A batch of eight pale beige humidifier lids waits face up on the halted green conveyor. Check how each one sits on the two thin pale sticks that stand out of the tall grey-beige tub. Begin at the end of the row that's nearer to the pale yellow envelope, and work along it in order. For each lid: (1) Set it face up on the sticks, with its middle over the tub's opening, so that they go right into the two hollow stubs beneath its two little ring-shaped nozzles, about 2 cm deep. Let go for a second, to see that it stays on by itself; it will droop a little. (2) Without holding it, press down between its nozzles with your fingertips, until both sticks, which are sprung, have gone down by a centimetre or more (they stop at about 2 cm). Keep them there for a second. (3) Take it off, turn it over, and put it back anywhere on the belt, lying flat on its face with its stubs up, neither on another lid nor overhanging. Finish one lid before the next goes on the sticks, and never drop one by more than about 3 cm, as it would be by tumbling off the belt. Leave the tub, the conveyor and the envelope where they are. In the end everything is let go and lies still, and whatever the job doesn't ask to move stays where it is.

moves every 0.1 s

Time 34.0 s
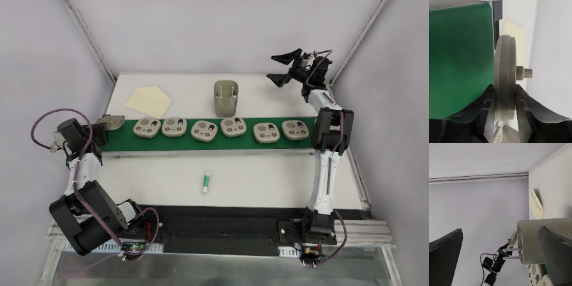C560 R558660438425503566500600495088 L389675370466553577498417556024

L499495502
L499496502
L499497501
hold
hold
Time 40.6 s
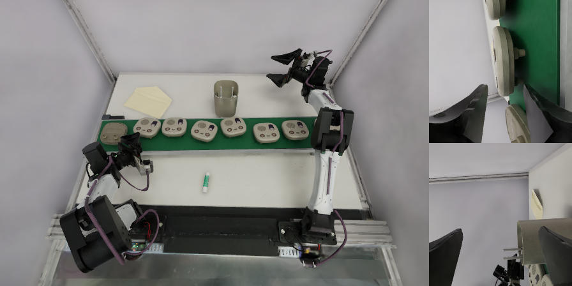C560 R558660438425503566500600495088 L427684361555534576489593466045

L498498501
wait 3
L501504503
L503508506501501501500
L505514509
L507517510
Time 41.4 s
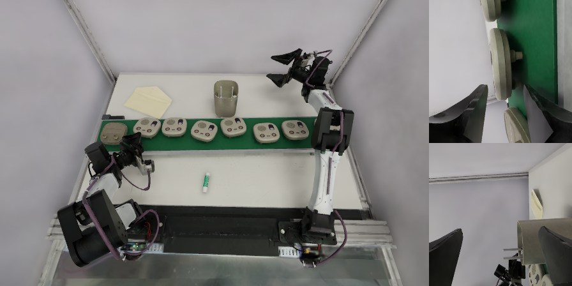C560 R558660438425503566500600495088 L428687363555535576488593466045

L506510512
L504501515
L502495518503499501500
L501495519
L501493520
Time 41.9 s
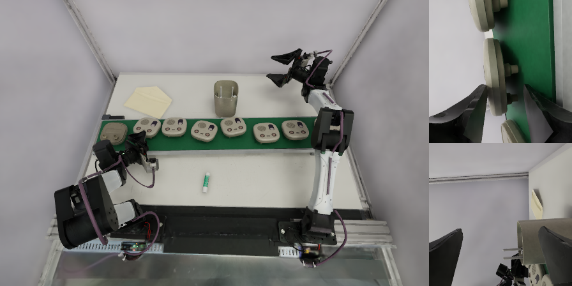C560 R558660438425503566500600495088 L431689367556535575487593466045

L500493521
L499493516
L498493512
L497493509
L497493508
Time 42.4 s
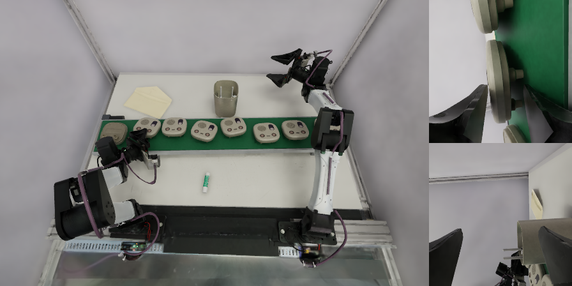C560 R558660438425503566500600495088 L432689369555535576487593466045

L497493508
L498493508
L498494507
L499496504
L500498501
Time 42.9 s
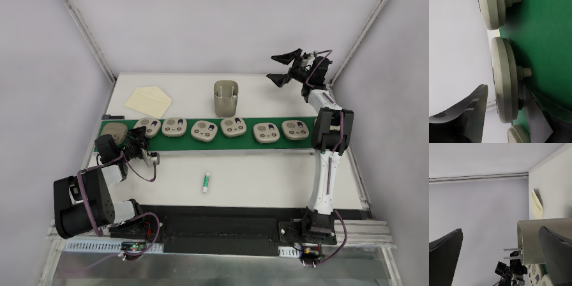C560 R558660438425503566500600495088 L431688371554535576487593467045

hold
hold
L500497500501500500467
L500495500501500500467
L500492500501500500476
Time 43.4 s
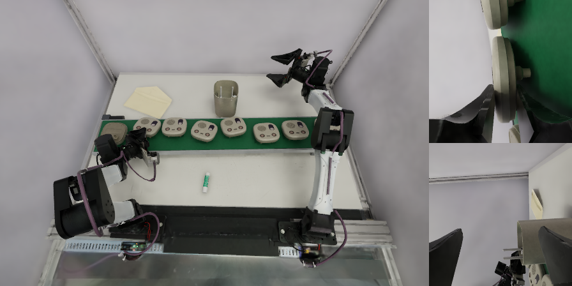C560 R558660438425503566500600495088 L431687371554534577487594467025

L501492499500500500487
L501482499500500500488
L501473499500500500488
L505452502
L508438504
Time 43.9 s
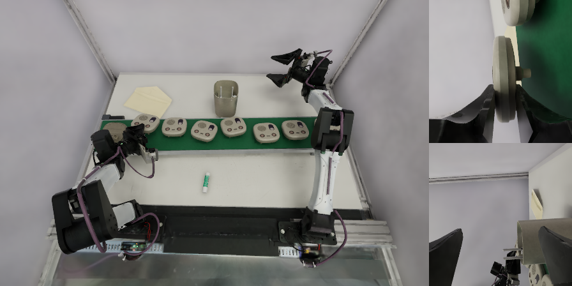C560 R558660438425503566500600495088 L431678372554533577488594468024

L532441514503499499490
L552453522503496497490
L568469529502493495490
L566469536503489495490
L556455545509483496490
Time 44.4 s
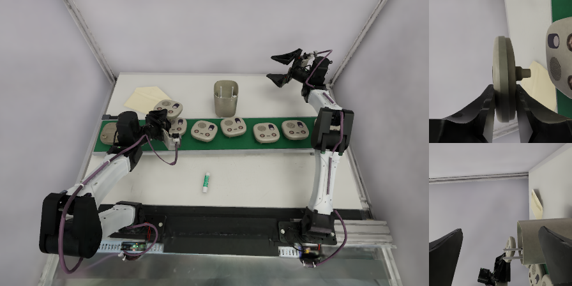C560 R558660438425503566500600495088 L456666378560534573486594468024

L552442550514481496490
L552436551517481495490
L554436549517482494490
L555438548517482494490
L556438546517483494490
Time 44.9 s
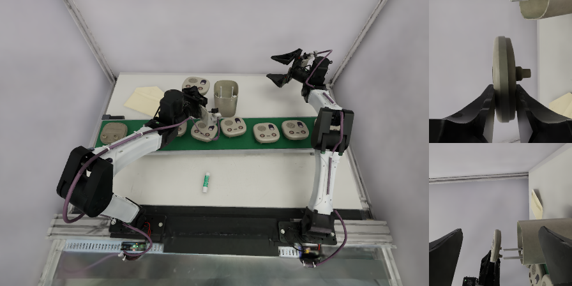C560 R558660438425503566500600495088 L488652397550526582490596475024

L557438544517484494490
L557438543516485494490
L547451534514486494490
L538468525512487496490
L519494510508490498490
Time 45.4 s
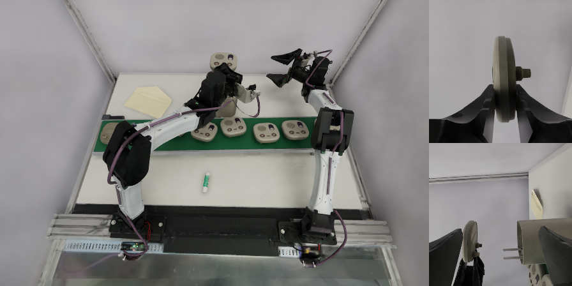C560 R558660438425503566500600495088 L513639411542513590496599487024

L507508503506492499490
L498507499506494498490
L495501497507495497490
L494500497506496497490
L497503497506497498490
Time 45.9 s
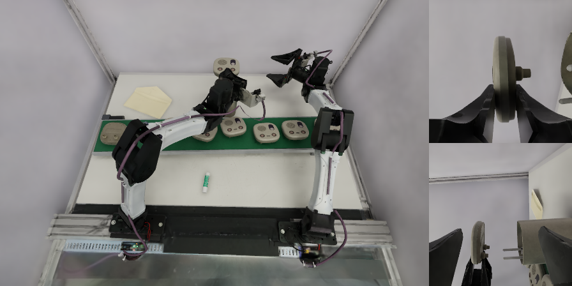C560 R558660438425503566500600495088 L515645410538513592497599488024

L498501498505498499490
L497499499505498499490
L495496499505498499490
L495494499505498499490
L495494499505498499490
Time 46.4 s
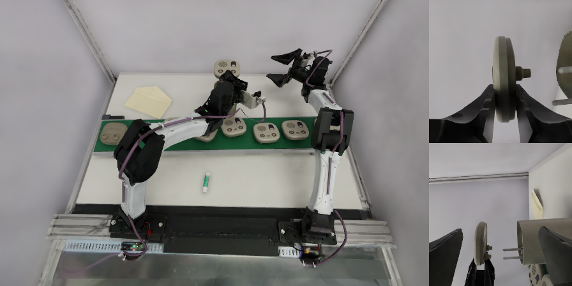C560 R558660438425503566500600495088 L516647410538512592497599488024

L495494499504498499490
L496494499504499499490
L497493500503499499490
L498493500
L499493500
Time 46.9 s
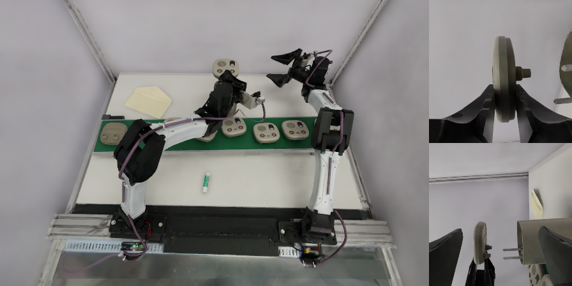C560 R558660438425503566500600495088 L515646410536509593498600492024

L499495500
L500497499
L500498499
L500498499
L500498499
L500498500
L500498499
L500498500
L500498500
L500498500
L500498500
L500498499
L500498500
L500498500
L500498500
L502504498499500501490
L504511497
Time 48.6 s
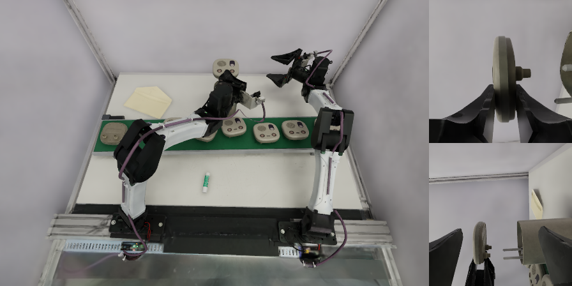C560 R558660438425503566500600495088 L515646410536509593497600492024

L505517495498500502490
L506523495497499502490
L504523497497499502490
L501522499497498502490
L499521501497498502490
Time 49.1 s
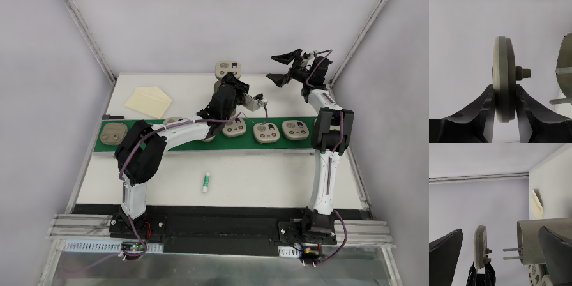C560 R558660438425503566500600495088 L517646408537509592497600491024

L498521502497498502490
L499521502497499502490
L500521501497499502490
L500520501497499501490
L501516502
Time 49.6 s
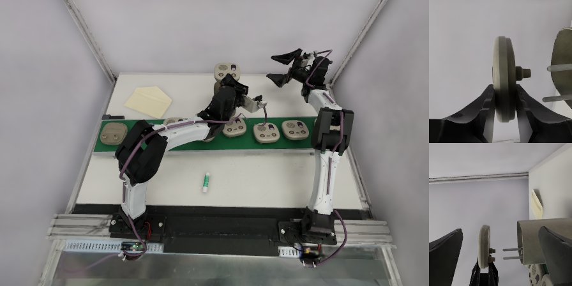C560 R558660438425503566500600495088 L516650408536512593496599489024

L501515502
L501511501
L500510500
L500509500
L501514500
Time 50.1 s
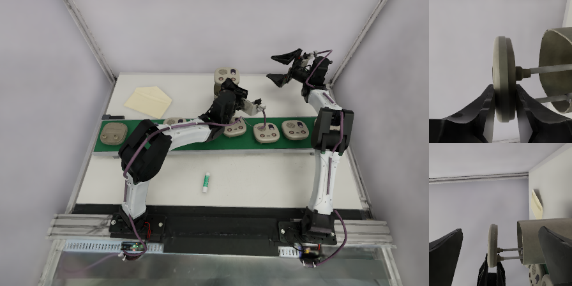C560 R558660438425503566500600495088 L516655408535512593496599488024

L501521500
L501514500
L500501500
hold
hold
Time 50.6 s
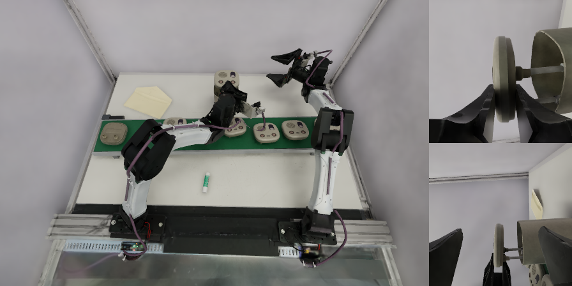C560 R558660438425503566500600495088 L516658408535511593497599489024

hold
hold
L500499500500501501540
L500498500500501501540
L500498495500501501534
L500497490
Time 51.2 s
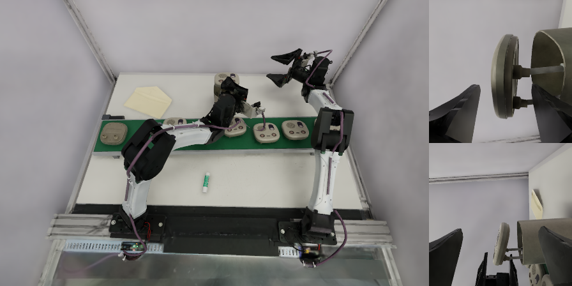C560 R558660438425503566500600495088 L516659408535512593496599489063

L500497490
L500495491
L499489494
L497487496
L497487497
L497487497
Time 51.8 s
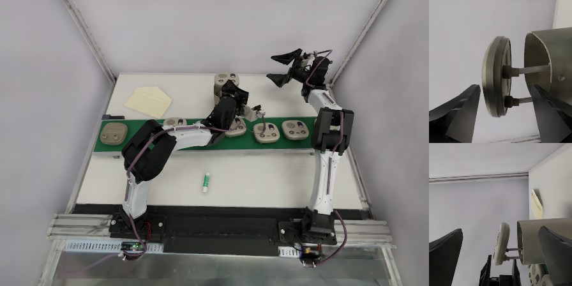C560 R558660438425503566500600495088 L517660406536513592495599488063

L496487486
L497489476
L498487467496501502500
L500482465493504504500
L499476483483507508460
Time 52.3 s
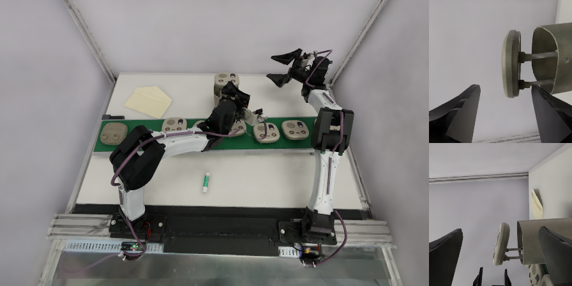C560 R558660438425503566500600495088 L517652396538514591494599487059

L496476500475510513460
L498493520473511515460
L497512532474510515475
L497539534475509516479
L503558535474509517492
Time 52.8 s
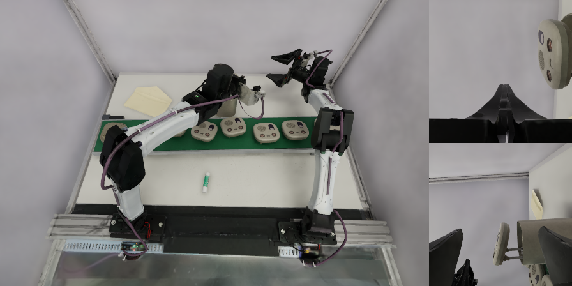C560 R558660438425503566500600495088 L514638405543533584484594471000

L507568527477509515500
L506565518481508512500
L504559507486506509500
L504551503490504506500
L501555498489503507500
